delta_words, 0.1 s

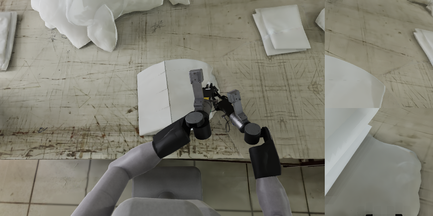R 247 940 366, -38 48 79, 90 2 43, 23. L 185 802 365, 31 53 79, 91 -40 -9, 8. Camera 974, -2 95 32, 100 2 0

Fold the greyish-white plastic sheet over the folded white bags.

R right 51 up 40 near 9 tipaway 1 tipright 1 open 1 L right 14 down 29 away 6 ccw 1 tipleft 1 close 8
